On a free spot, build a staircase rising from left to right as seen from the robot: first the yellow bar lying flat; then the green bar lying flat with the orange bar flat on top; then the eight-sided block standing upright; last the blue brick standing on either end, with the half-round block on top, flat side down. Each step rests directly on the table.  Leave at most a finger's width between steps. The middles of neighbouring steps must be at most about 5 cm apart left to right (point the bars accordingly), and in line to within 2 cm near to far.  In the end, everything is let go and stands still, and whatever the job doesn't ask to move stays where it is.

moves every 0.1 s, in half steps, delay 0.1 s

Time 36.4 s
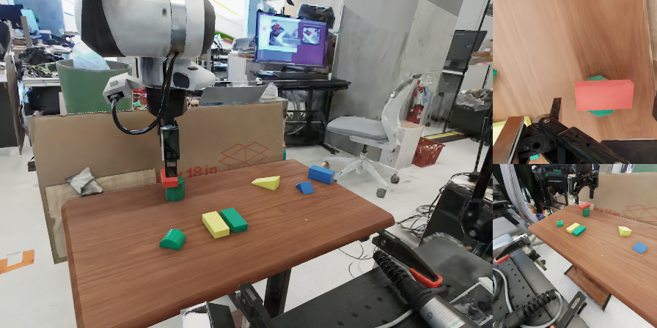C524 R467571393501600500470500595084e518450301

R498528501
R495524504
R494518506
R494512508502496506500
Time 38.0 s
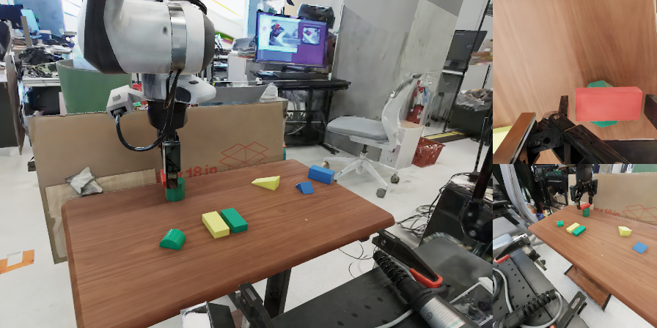C524 R467576393500600500468500595068e517452302

R501498498500500500460
R501498498500500500460
R501490498500500500460
R501480498500500500460
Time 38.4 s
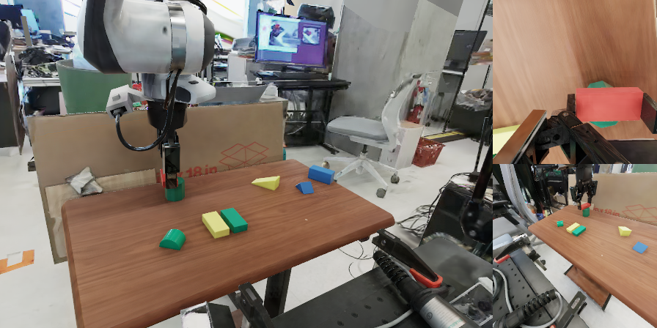C524 R467576393500600500468500595060e517452302

R517468488
R533456479500496500490
R557456466499492498490
R576462454499490498490
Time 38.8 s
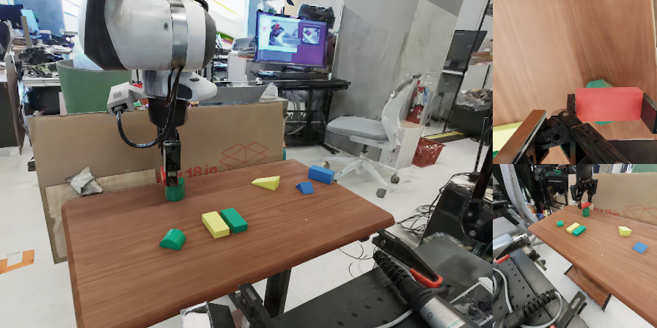C524 R468574393499600500467499594060e518450301

R588470444499490498490
R593478436499490498490
R595486434499490498490
R594488432499488498490
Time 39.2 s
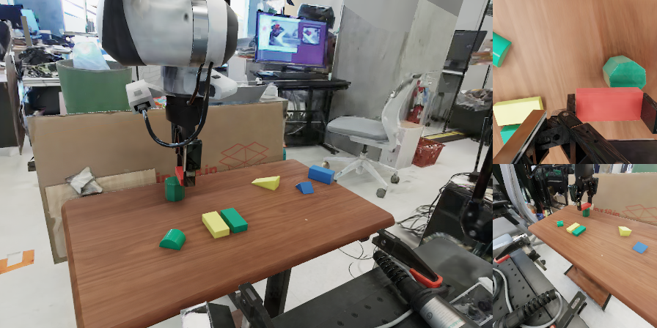C524 R477573389499600501462499593060e521443299

R590494433499488498490
R587496434499490498490
R563492445500492500490
R554494450498494501490
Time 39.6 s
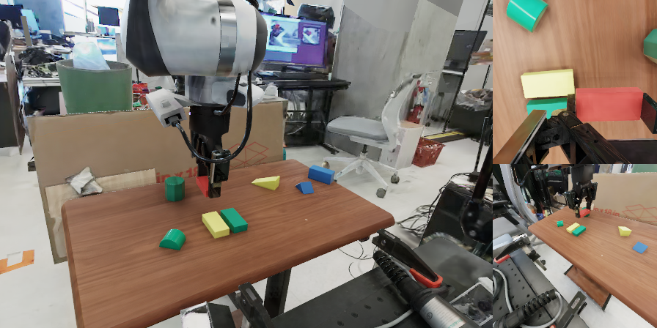C524 R489574382501600501457500590060e524436297

R545494455499494502490
R542496458
R535496464
R528498469499496502490
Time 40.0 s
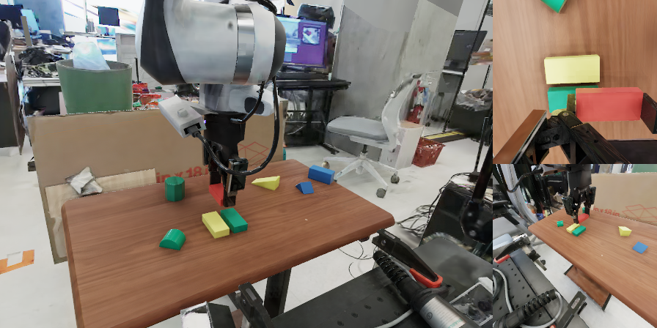C524 R496576378501600501454500589060e526433295

R521498473
R518498476
R519498480
R518496482
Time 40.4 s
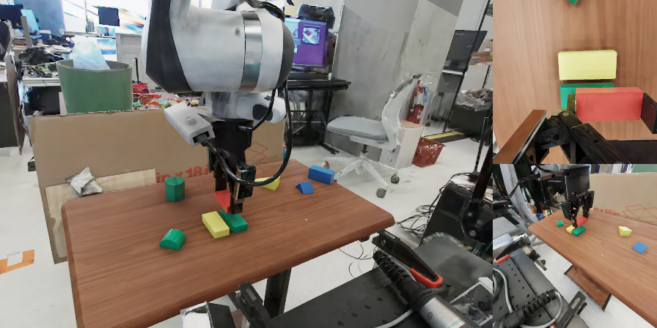C524 R498578376501600501453500588060e526433295

R516498485499498502490
R512498486
R509496487
R507494489
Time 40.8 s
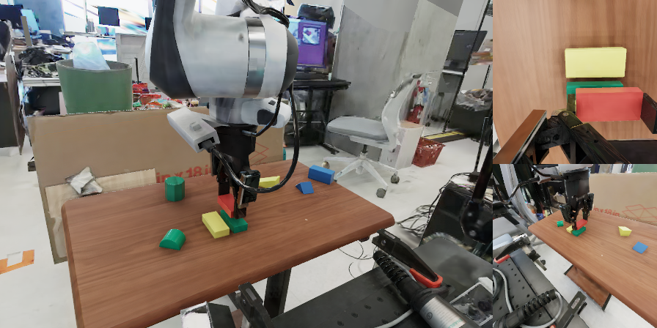C524 R500579375501600501452500588060e526433296

R505492490
R506490492
R506490492
R506490492
R504490493
R502490493
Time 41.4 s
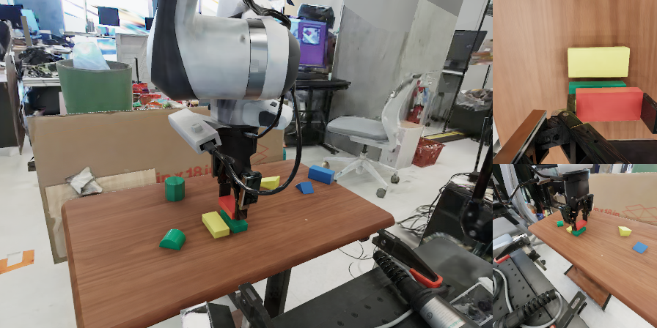C524 R500579374501600501452500588060e527432296

R501492496
R501496498
hold
hold
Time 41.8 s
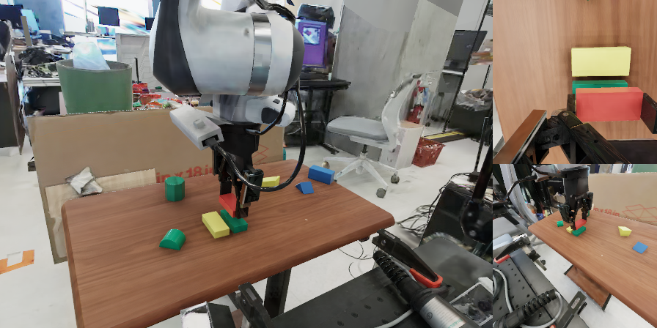C524 R501578373500600500452500588060e528431295

hold
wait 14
R496500501
hold
hold
